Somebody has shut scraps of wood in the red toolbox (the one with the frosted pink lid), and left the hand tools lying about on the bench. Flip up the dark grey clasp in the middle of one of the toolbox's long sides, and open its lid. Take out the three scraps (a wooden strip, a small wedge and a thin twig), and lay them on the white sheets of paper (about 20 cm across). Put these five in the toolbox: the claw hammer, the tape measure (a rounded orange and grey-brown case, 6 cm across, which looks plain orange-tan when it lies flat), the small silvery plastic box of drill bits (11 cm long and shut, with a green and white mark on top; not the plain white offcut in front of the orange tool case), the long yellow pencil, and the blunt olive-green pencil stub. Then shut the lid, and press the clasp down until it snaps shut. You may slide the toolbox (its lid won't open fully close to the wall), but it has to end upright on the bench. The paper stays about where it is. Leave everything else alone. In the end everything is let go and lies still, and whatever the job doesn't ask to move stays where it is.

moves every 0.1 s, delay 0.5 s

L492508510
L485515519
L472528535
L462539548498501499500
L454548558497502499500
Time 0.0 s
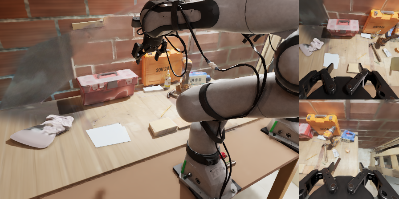C529 R642565544477587543589501546090e697522403 L494570464481589541588497547090e577522340

L450553565496503499500
L448552570496503499500
L446550573496503499500
L446549574497503499500
L445548574497503499500
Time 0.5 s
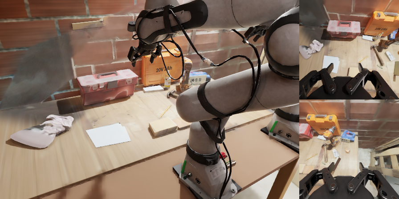C529 R642565544477587543589501546090e697522403 L487577472479588543588498548090e571514348

L445548574498503499500
L444548573498503500500
L445546571498503501500
L446544569498503502500
L454537560498503502500
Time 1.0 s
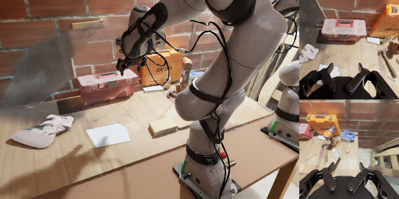C529 R642565544477587543589501546090e697522403 L470596494480589540588498547090e550498379

L460530552
L472519540
L480511531
L488503520
L493497512
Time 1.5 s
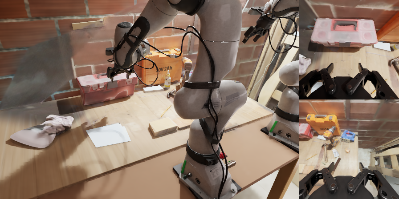C529 R642565544477587543589501546090e697522403 L453615516482591538589498545090e533500413

L496495507
L499495506
L500496505
L501496505
L500497504
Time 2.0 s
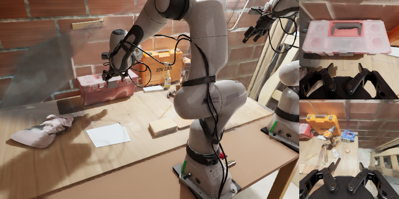C529 R642565544477587543589501546090e697522403 L444623527481591536590501544090e527507430

L500498503
hold
hold
hold
hold
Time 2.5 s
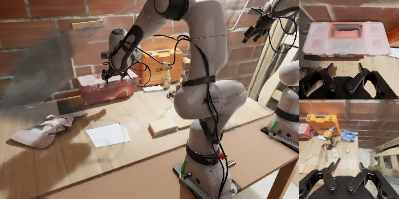C529 R642565544477587543589501546090e697522403 L443622528481591538590501544090e527508430

L497509505
L493517510
L491523513
L489525514
L489523513
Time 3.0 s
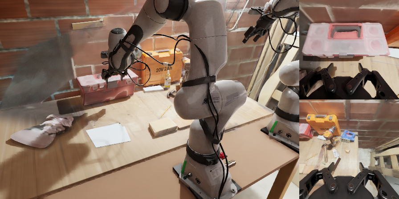C529 R642565544477587543589501546090e697522403 L443622529482591538590500543090e526508430

L489518512
L491513510
L492509508
L493506506
L494504505
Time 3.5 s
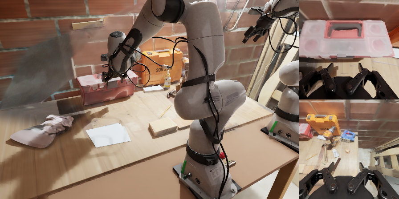C529 R642565544477587543589501546090e697522403 L442627531484591537590498543090e524511434

L494503504
L495503503
L495502503
L496501502
L496500502
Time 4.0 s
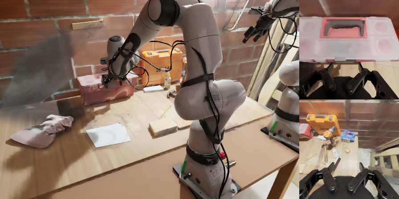C529 R642565544477587543589501546090e697522403 L441633534484591537590498543090e522514438

L496500502
L496499501501499502460
L497500501501499501460
L498500500501499501460
L499500500500499500466
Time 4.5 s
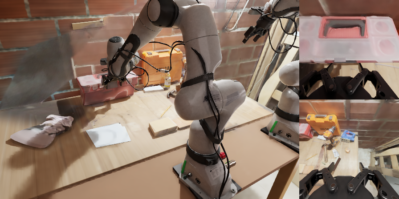C529 R642565544477587543589501546090e697522403 L441634534484591537590498543090e521515438

L500500500500500500478
L500500500500500500478
L509500490500499500478
L518500481500498500490
L529500470500497500490
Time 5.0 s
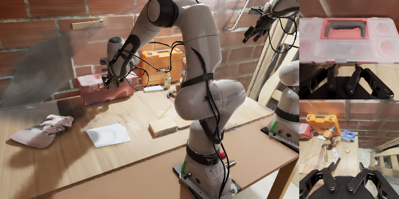C529 R642565544477587543589501546090e697522403 L440633535483591538590499543062e521515439

L539500460500496500490
L548499450499496499490
L556499443497496497490
L561499439497497496490
L563500437497497496490
L563500437497497496490
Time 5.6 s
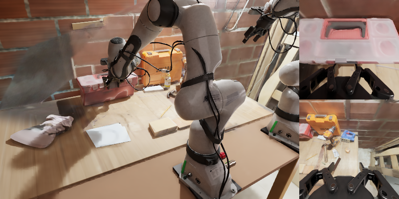C529 R642565544477587542589501546090e697522403 L440633534480590539589500545063e522514438

L563501437497497496490
L562502437496497496490
L562503438496498496490
L561503438497498496490
L561504439497499496490
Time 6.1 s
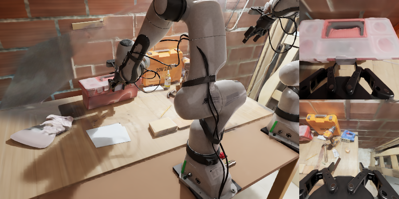C529 R642565544477587542589501546090e697522403 L450633523477589540587501549063e528508430

L557504443498499496490
L554504447498500496490
L548505453498500496490
L544505458498500496490
L539505464498500496490
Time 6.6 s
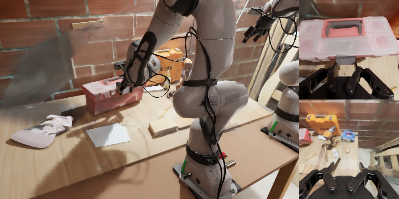C529 R642565544477587542589501546090e697522403 L463632510475589537584501554063e534501420

L536506468498500496490
L533506471497500496490
L532506472497500496490
L530507474497500497490
L529507475497500497490
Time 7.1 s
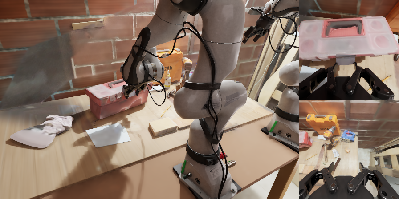C529 R642565544477587542589501546090e697522403 L472631500474589537583501556063e535498408

L528507476497500497490
L527507477497501497490
L527507477497501497490
L527507477497501497490
L527507477497501497490
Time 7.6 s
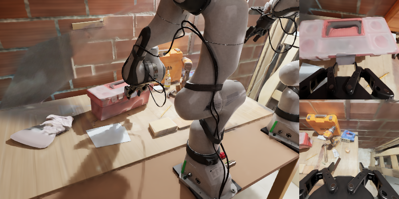C529 R642565544477587542589501546090e697522403 L475631498474589537582500557063e536497406

L526507477497501497490
L519496484495499495490
L511484490492497494490
L502467498488495490490
L492451506485494488490
L486435513483496486490
L482425519482497485490
L474425529488497490490
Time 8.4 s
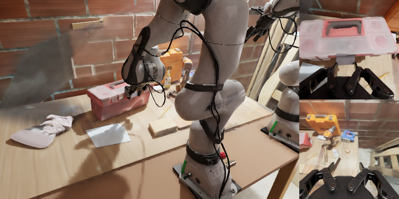C529 R642565544477587542589501546090e697522403 L475631497475590536582500557063e537497405

L468431536494497494490
L465445540497497497490
L466456539497497498490
L464461542497497498490
L462462545497498499490
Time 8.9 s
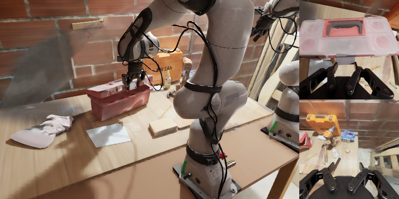C529 R642565544477587542589501546090e697522403 L473615500489598515580500560063e539497401

L457466550
L452470556
L453479556
L454487555
L461494547498499502490
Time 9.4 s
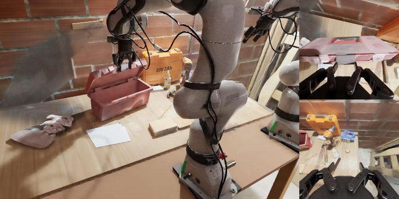C529 R642565544477587542589501546090e697522403 L462595513493599513580498560063e535499411

L467500540498500502490
L475503530497500502490
L481505523497501501490
L487505516497501501490
L490505512497501501490
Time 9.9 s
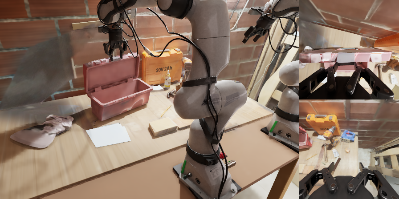C529 R642565544477587542589501546090e697522403 L448586530494599513579497561063e528506427

L493505509497501501490
L496504505497501500490
L499504502497501499490
L501503500496501499490
L502503498497501499490
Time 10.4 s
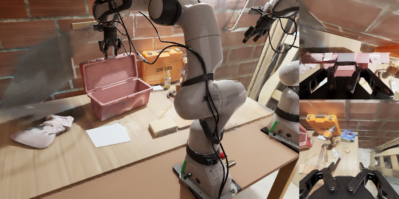C529 R642565544477587542589501546090e697522403 L440586541492599514578497562063e522514438

L503503497497501499490
L503503497497501499490
L503503497497501499490
L503503497497501499490
L503503497
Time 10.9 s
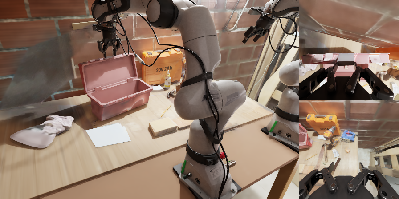C529 R642565544477587542589501546090e697522403 L437586543492599514579498562062e520517440

L503503497
L503503497
L503503497
L503503497
L501502498500500500518
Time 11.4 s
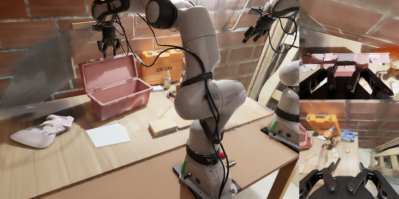C529 R642565544477587542589501546090e697522403 L437586543492599513579498562062e520518441

L500500500501500500518
L500500500501500500518
L499500500501499500511
L498484496
L498468492501497501500
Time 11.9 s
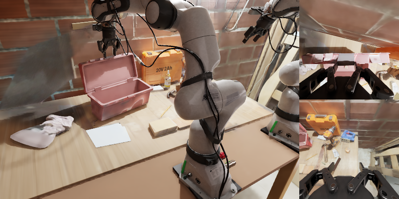C529 R642565544477587542589501546090e697522403 L437586543492599512579498562062e519518442

L505485480501497501495
L512507467501496501495
L519536454501495501489
L525557446500494502494
L530568440500494502489
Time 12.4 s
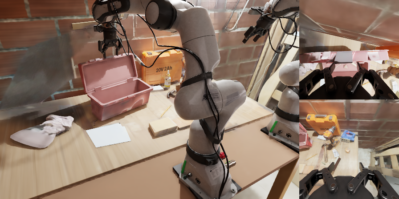C529 R642565544477587542589501546090e697522403 L439587544494599512580498560080e520518442

L534570437500494503495
L533564439500494503491
L532558441501493503495
L527544450501494503493
L522533458501494503500
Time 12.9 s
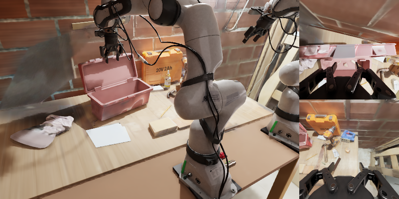C529 R642565544477587542589501546090e697522403 L443596537495599511579497561069e522514437

L516519468502495503500
L512509476502495504500
L508500483502495504500
L506494487502495504500
L504491489502496503500
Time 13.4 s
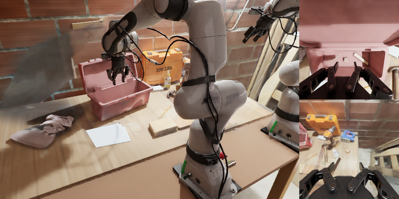C529 R642565544477587542589501546090e697522403 L452623520495599509578498563058e527508431

L503490490502496503500
L503490490502496503500
L503491490502496503500
L504492489502496503500
L504495490501497502500
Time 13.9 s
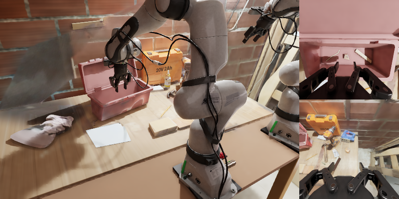C529 R642565544477587542589501546090e697522403 L455629516495599509577498564057e527507429

L503499491
L501501495
L499503499
L498503502
L497502503
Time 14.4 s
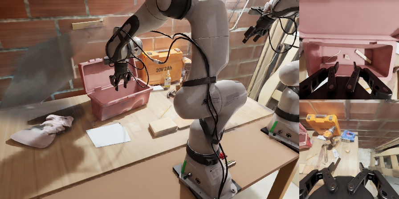C529 R642565544477587542589501546090e697522403 L455627515492599510576499565057e528506427

L497502503
L497502503
L497502503
L497502503
L497502503
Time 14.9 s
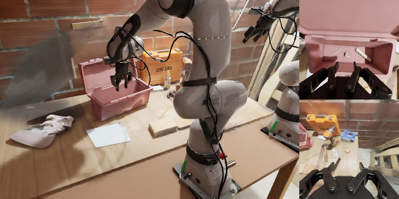C529 R642565544477587542589501546090e697522403 L457626512492599511575499566057e530504424

L497502503
L497501503
L498500502
hold
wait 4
L499513501500499500500
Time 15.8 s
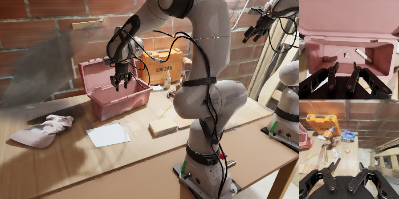C529 R642565544477587542589501546090e697522403 L456627513491599510575500566057e529505426

L497527503501498500500
L495543505502497500500
L494555507502497501500
L496556507502497500500
L497552507502498499500
L499541508503499498500
L498530508503499498500
L498521508503500498500
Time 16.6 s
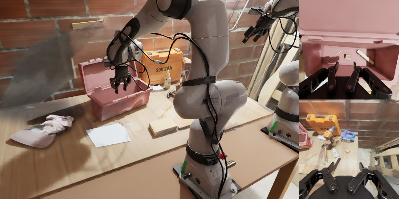C529 R642565544477587542589501546090e697522403 L454633514489599510574501567057e528507429

L498516507503500498500
L500512506503501498500
L500511506503501498500
L501509505503501498500
L501508505503501497500
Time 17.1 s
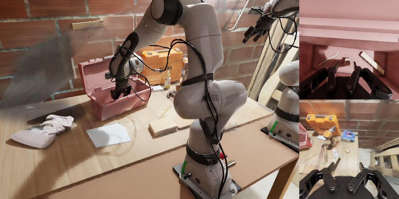C529 R642565544477587542589501546090e697522403 L453650515488599509572502569057e524514439

L501507504503501497500
L500506504503501498500
L500505504503501498500
L501504504503501498500
L502503504503501498500
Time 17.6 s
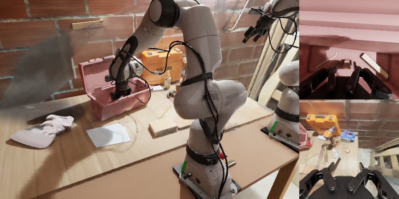C529 R642565544477587542589501546090e697522403 L452654516488599509572502569057e523517441

L502502504503502498500
L502502503503502498500
L501502502502501498500
hold
hold
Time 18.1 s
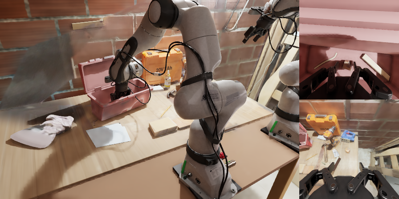C529 R642565544477587542589501546090e697522403 L452655516488599509572502570057e522517442

hold
hold
hold
hold
hold
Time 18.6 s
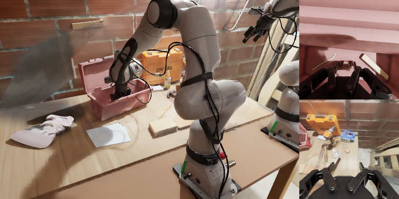C529 R642565544477587542589501546090e697522403 L452656516490599512572499569057e521518442

hold
L500500500500500500460
L500500500500500500460
L500500500500500500460
L500500500500500500460
L500500500500500500473
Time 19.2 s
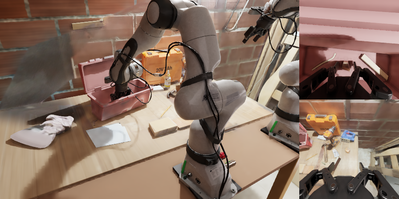C529 R642565544477587542589501546090e697522403 L452656517490599512572499569057e521518442

L500500500500500500473
L502485498500501500473
L503470496
L506445493
L511423487
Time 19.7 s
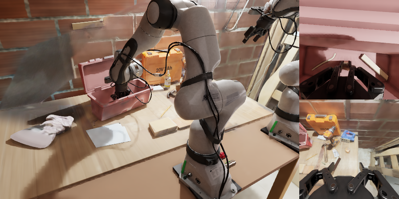C529 R642565544477587542589501546090e697522403 L452656517490599512572499569028e521517441

L510408475
L509403463498499500490
L499422437498495500490
L490444416497492500490
L482467401497491500490
L478480395497490500490
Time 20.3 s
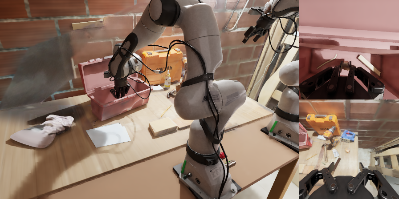C529 R642565544477587542589501546090e697522403 L452644519490599514573498568028e523513436

L477492396498491500490
L478500399498492499490
L481522410499493499490
L484542421499493500490
L489559438500494501490
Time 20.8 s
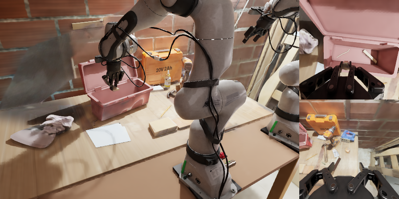C529 R642565544477587542589501546090e697522403 L445620499489599513569498572028e529502417

L493569453500494500490
L496567469499496500490
L497562479498497500490
L499549490
L501539497
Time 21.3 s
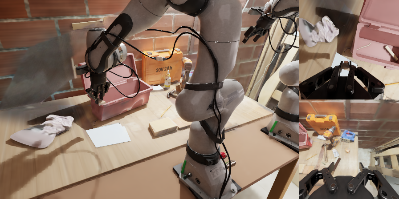C529 R642565544477587542589501546090e697522403 L433624466489599511561498579028e528499407

L502527499
L500519500
L499512500
L499509500
L500507500
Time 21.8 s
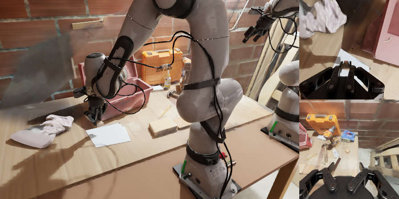C529 R642565544477587542589501546090e697522403 L431647455488599510557499582028e520504416

L500506500
L500505500
L500505500
L500503500
hold
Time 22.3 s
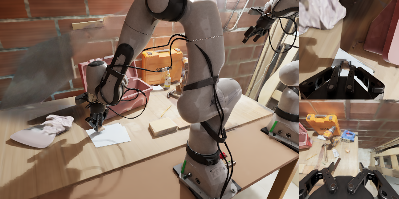C529 R642565544477587542589501546090e697522403 L431654455488599509557499582028e516508421

hold
hold
hold
L501500500500500500514
L501500500500500500514
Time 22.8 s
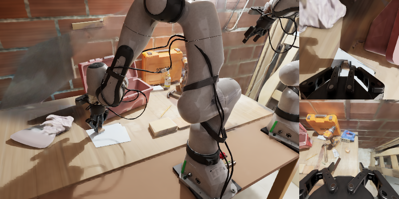C529 R642565544477587542589501546090e697522403 L431656455488599509557499582028e515508422

L501500500500500500514
L501500500500500500509
L501490499
L501481499
L501467499
L503453499
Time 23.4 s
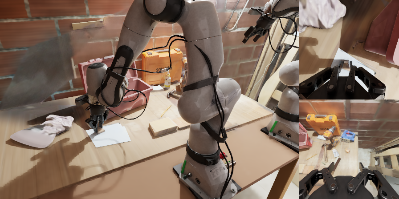C529 R642565544477587542589501546090e697522403 L431656455488599510557499582037e515508422

L516442503500488498500
L528436508500476497500
L541440512500465496500
L542455509501469496500
L546461508501466495500
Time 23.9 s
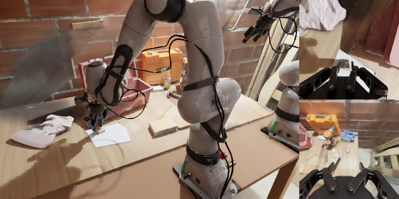C529 R642565544477587542589501546090e697522403 L429653455487599510558500582042e516507420

L537474501500473496500
L536473505499466496500
L536471511499458496500
L532472522499451495500
L525473531499448495500
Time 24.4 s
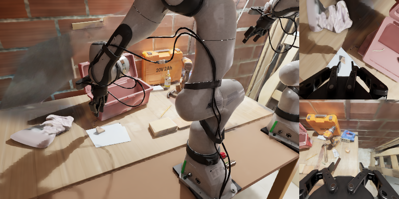C529 R642565544477587542589501546090e697522403 L435634461486599506531499595042e527500410

L509481539500447496500
L497490546500445496500
L485502553500444496500
L477512557499444495500
L473517558498447496500
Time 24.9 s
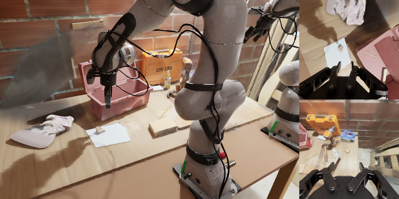C529 R642565544477587542589501546090e697522403 L446625467490600502482496598042e532498404

L472519558498449496500
L476516549497458496500
L480511539497465497500
L486505527497474498500
L490501518498480498500
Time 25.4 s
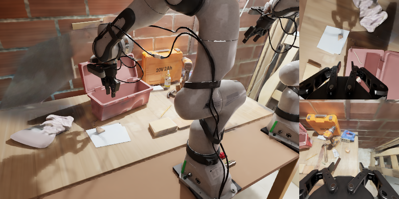C529 R642565544477587542589501546090e697522403 L445621484495600503424495565042e529501413

L495497509498487498500
L499496502498492499500
L500496498498495499500
L501496496497496499500
L501497496497496499500
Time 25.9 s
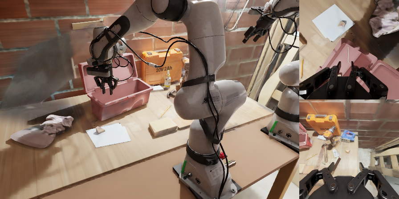C529 R642565544477587542589501546090e697522403 L438628501498600501403497525042e523509430

L501497496497496499500
L499497497498497500500
L499498497
L499499498
hold
